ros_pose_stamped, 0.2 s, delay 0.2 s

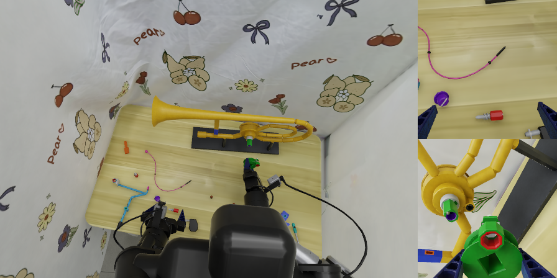R 441 -97 144, 95 4 -31, -27 -42 -86, 53. L 242 213 109, 80 -14 -58, -16 -99 2, 103. Camera 20 56 1292, 41 2 -91, 7 -100 1
right_pose: {position: {x: 0.4410, y: -0.0969, z: 0.1441}, orientation: {x: -0.689, y: 0.425, z: -0.487, w: 0.327}}
right_gripper: {position: 0.0527}
left_pose: {position: {x: 0.2418, y: 0.2126, z: 0.1093}, orientation: {x: 0.886, y: -0.068, z: 0.457, w: 0.044}}
left_gripper: {position: 0.1034}

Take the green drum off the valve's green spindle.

right_pose: {position: {x: 0.4278, y: -0.1031, z: 0.1262}, orientation: {x: -0.765, y: 0.444, z: -0.386, w: 0.261}}
right_gripper: {position: 0.0123}
